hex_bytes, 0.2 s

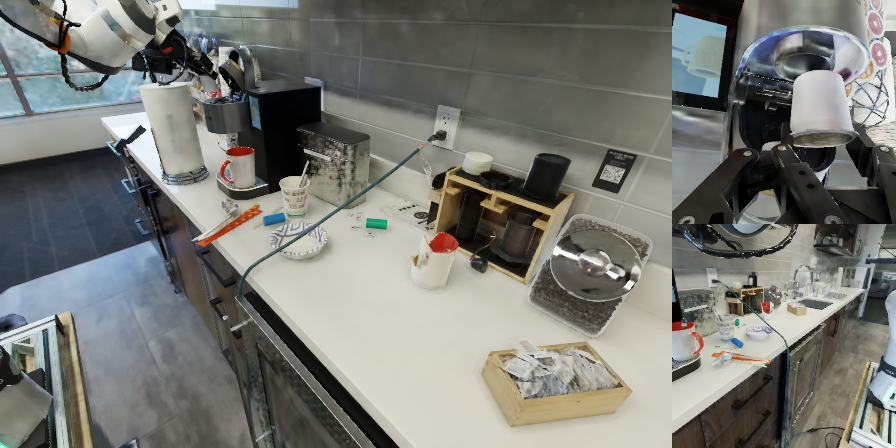R -379 146 1068, 39 65 65, -86 1 51, 44. Camera 519, 1 53 85, 100 -2 0

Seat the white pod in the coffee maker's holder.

7FA7FD819800800800F3A
